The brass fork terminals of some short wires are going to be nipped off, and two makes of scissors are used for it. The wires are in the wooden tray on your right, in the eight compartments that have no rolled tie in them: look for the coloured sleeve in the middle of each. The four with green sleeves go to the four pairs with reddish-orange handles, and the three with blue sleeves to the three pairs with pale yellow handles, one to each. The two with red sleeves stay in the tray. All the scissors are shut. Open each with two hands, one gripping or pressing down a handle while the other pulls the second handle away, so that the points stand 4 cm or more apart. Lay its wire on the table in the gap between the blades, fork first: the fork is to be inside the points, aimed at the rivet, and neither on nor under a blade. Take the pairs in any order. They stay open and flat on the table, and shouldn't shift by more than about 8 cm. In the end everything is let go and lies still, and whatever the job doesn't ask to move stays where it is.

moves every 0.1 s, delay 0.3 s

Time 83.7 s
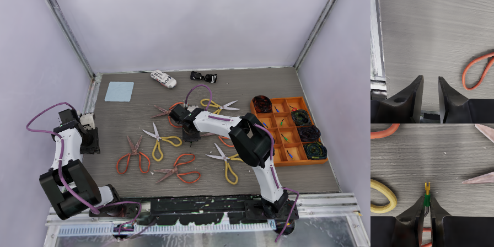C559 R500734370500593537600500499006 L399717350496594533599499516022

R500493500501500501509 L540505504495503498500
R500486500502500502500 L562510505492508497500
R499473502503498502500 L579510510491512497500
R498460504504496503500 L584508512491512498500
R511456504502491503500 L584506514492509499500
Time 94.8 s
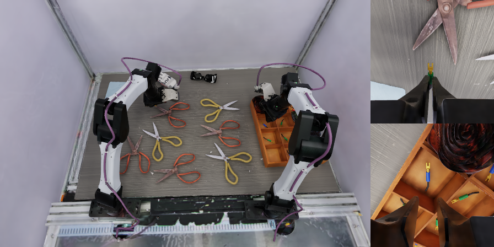C559 R589719388479593530580499561023 L453723411514597519502518402006

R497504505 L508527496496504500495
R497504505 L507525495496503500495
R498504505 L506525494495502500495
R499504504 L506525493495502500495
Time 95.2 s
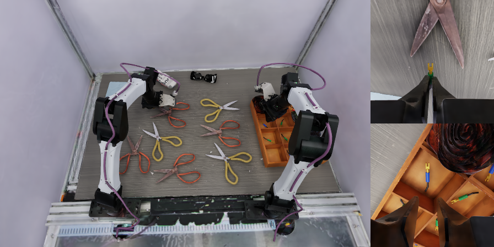C559 R588719388478593530580499560023 L451729413514597517490519402006

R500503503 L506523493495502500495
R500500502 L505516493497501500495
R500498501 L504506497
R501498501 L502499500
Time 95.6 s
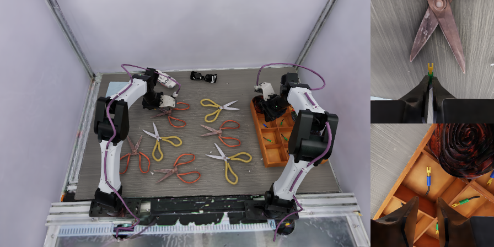C559 R588720389476592530579500561023 L452732412514598516489517402006

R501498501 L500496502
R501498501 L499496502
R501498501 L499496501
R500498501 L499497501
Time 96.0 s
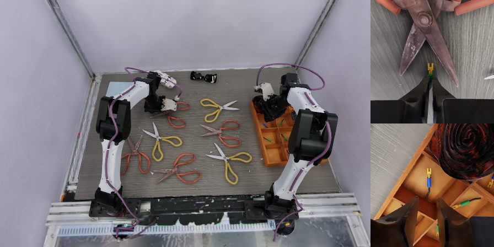C559 R587721389476592530579501561023 L453736411515598513488515402006

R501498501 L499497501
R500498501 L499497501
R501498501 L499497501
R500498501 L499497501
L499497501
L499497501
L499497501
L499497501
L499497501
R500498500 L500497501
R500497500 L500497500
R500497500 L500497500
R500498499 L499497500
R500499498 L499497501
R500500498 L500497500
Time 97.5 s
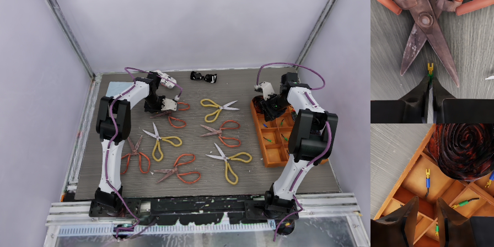C559 R587720390476592531580500561023 L453736411515598513488515402006

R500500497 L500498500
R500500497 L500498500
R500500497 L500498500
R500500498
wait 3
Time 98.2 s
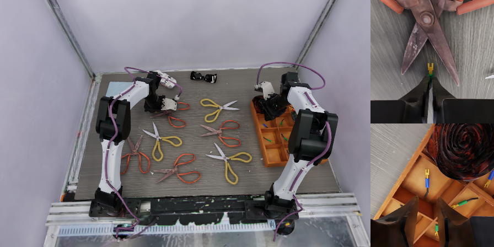C559 R588720390476592531580500561023 L453736411515598514488515402006

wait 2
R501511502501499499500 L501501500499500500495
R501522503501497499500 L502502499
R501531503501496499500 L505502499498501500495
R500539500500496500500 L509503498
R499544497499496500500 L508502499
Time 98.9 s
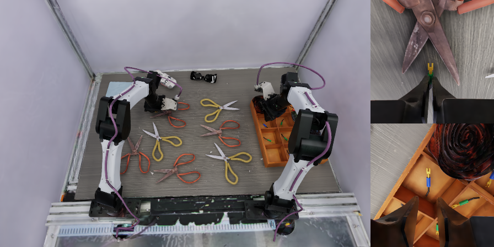C559 R587720390476592531580500561023 L453735411515598514488516402006

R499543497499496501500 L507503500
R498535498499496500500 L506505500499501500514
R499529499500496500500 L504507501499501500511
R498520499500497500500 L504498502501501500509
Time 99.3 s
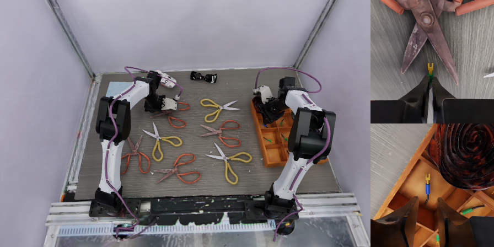C559 R587727389476592530579501561023 L454735411515598513488515402006

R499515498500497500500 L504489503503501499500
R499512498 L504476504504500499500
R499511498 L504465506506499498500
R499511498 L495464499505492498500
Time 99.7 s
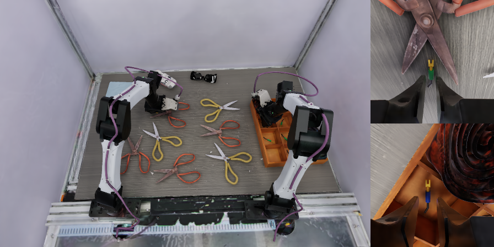C559 R587732390476592530579501561023 L454735411515598513488515402016

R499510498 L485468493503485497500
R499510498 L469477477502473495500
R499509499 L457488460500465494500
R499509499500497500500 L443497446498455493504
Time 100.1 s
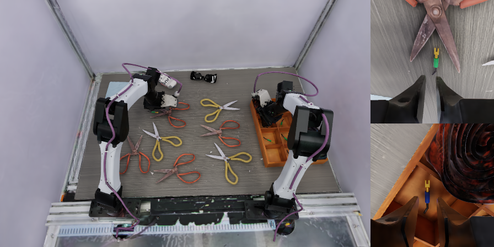C559 R587732390476592530579501561023 L454727411516597518491520402016

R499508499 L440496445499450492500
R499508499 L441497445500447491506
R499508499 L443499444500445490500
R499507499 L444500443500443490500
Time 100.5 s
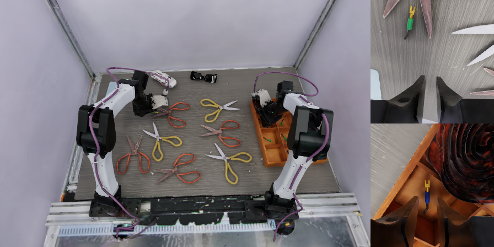C559 R587732390476592530579501561023 L442721396515597521524517404018

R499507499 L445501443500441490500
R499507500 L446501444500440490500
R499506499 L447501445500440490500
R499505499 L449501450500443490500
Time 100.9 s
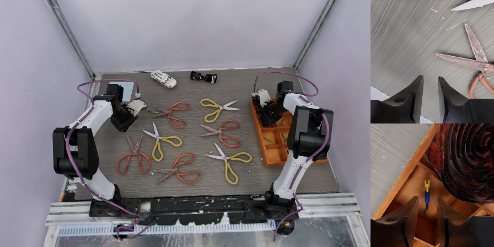C559 R587732390476592530579500562023 L423718376511596527571512430022

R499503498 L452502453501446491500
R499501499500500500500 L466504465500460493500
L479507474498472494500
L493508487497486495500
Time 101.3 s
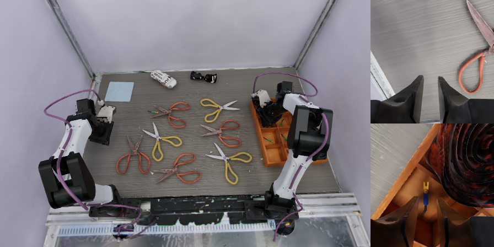C559 R588733390476592530577500563023 L406716359500594535598506484022

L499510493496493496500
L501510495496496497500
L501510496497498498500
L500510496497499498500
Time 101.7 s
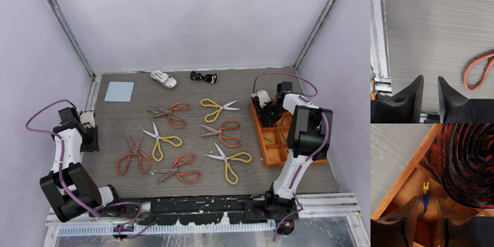C559 R588733390476592530577500564023 L398714352494593536599502513022

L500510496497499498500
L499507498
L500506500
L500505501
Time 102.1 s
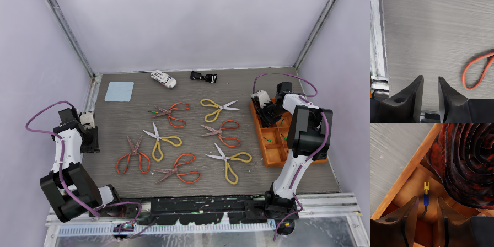C559 R588734390476592530577500564023 L399715351494593535599501515022

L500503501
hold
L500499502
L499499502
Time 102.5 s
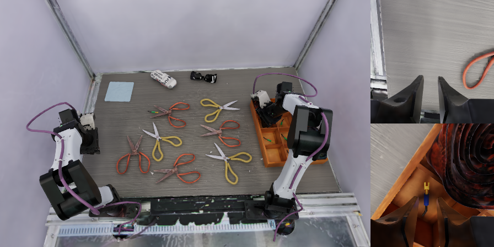C559 R588734390476592530577500564023 L399717350495594533599500515022

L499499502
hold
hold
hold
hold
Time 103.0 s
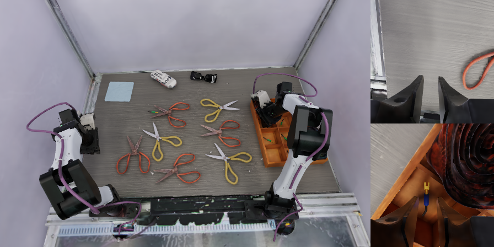C559 R588734390476592530577500564023 L399717350495594533599499515022

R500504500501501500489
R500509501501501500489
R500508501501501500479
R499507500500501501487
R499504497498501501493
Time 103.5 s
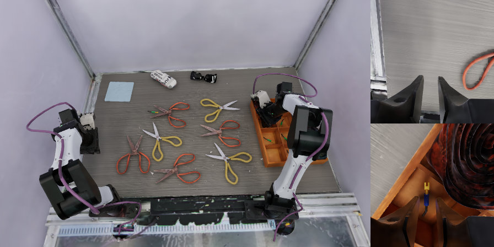C559 R588734390476592530577499564017 L398717350495594533599499515022

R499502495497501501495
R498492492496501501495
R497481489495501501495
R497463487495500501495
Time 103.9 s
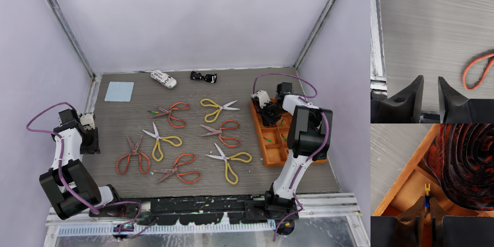C559 R588734390476592532577498563005 L398717350495594533599499516022

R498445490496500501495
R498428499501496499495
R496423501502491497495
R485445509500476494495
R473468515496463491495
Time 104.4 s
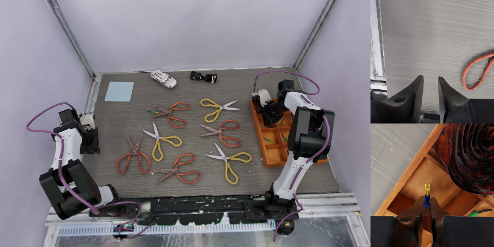C559 R587727388475593528577502563005 L398717350495594533599499516022

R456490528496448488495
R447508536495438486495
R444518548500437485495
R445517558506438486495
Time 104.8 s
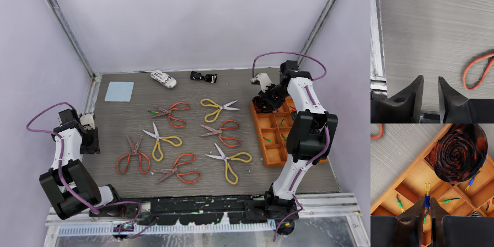C559 R583707396474592530563493577005 L398717350495594533599499516022

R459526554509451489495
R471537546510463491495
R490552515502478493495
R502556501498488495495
